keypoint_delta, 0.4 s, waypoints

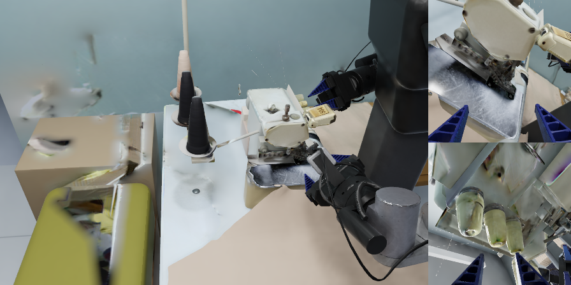R 288 574 930, -88 7 -47, 39 68 -62, 33. L 247 586 658, -21 29 93, 76 -55 34, 70. Camera 772, 0 62 79, 100 0 0

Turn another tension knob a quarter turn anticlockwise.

R480508499501502498498496504 L500500500496503498503498501
